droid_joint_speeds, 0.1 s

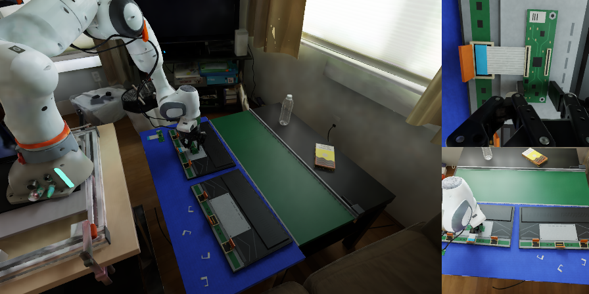R joints 44 71 -10 -102 47 168 84, 475 246 50, 0 0 -100, 100 -1 0, 38. Camera 236 -642 856, 30 69 -66, 92 -40 0

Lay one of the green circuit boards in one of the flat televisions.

[0.00, 0.00, 0.00, 0.01, 0.02, 0.00, 0.00, 0.49]
